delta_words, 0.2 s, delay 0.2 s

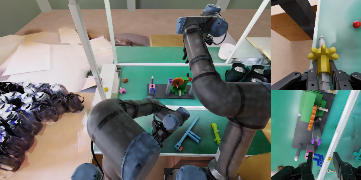R 330 556 734, -18 98 -5, 24 0 -97, 36. L 87 880 285, -57 75 -33, -7 35 93, 21. Camera 914, -1 76 65, 100 1 0

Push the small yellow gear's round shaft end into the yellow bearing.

R right 0 L up 33 tipaway 1 cw 2 tipright 2 close 21
